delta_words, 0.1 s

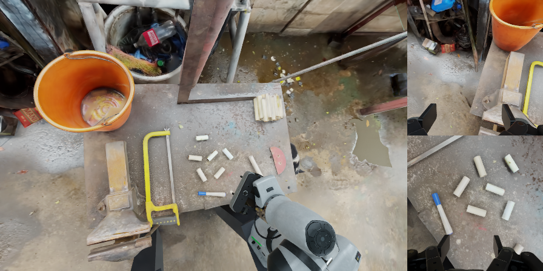R 294 685 -93, -8 98 18, 45 -12 89, 67. L -254 459 -253, -20 86 47, 92 -1 40, 90. Camera 876, 22 97 13, 97 -22 0

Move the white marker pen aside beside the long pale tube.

R left 35 down 80 near 32 tipnear 6 ccw 14 tipright 5 close 1
